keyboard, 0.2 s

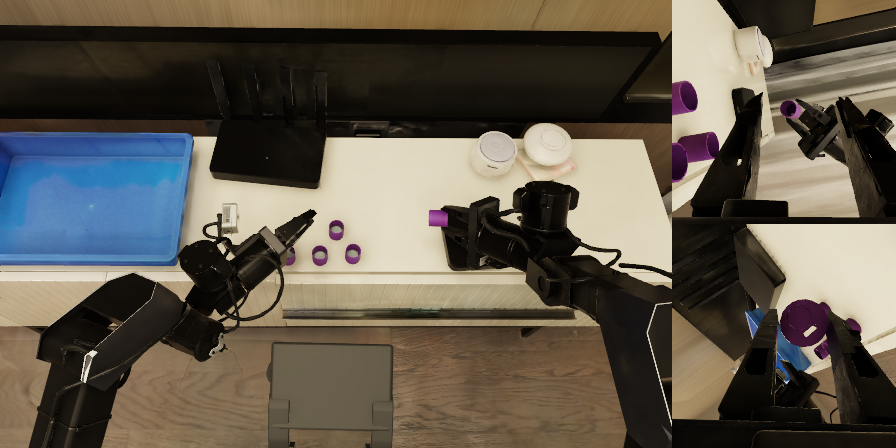R 196 742 373, -56 57 60, 9 76 -64, 26. L -33 732 366, 73 -5 68, 8 -98 -17, 41. Camera 854, 2 90 44, 100 -2 0

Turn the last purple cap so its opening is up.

R> a14 r1 s2 k2 j2 x7 L> d15 f3 w4 l2
